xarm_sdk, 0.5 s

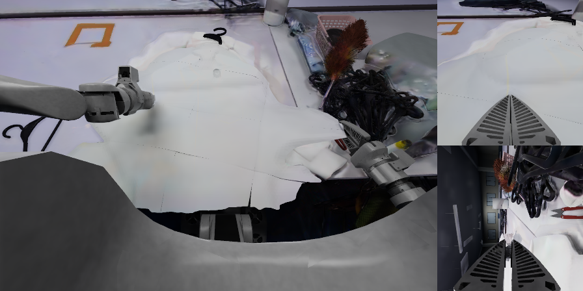R 277 -421 130, 97 21 -15, -15 -4 -99, 11. L 422 306 127, 73 2 -68, 2 -100 -1, 0. Base. Head 0 60. Camera -110 26 653, 50 1 -87, 0 -100 -1
right.set_servo_cartesian([277.3, -420.5, 129.9, -98.6, -0.3, -77.4])
right.set_gripper_position(77)
left.set_servo_cartesian([421.7, 305.6, 127.0, -179.3, -46.9, 0.7])
left.set_gripper_position(0)
base.move(0.0, 0.0, 0.0)
head.move(0.0, 59.8)

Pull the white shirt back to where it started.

right.set_servo_cartesian([287.5, -415.7, 127.7, -98.2, -0.3, -77.2])
right.set_gripper_position(45)
left.set_servo_cartesian([419.7, 307.9, 123.3, -179.3, -46.3, 0.6])
base.move(-0.1, -0.2, 0.0)
head.move(0.0, 59.6)
